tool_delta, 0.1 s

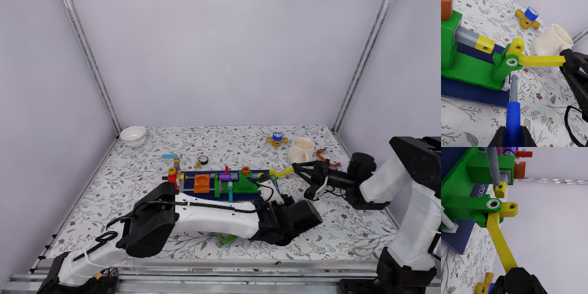R 267 542 519, -87 9 48, -11 -99 -1, 19. L 178 565 413, 24 43 87, 86 -50 1, 12. Camera 660, -1 64 77, 100 2 0

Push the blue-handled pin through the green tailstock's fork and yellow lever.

R500500500500500500481 L501497515500499501488
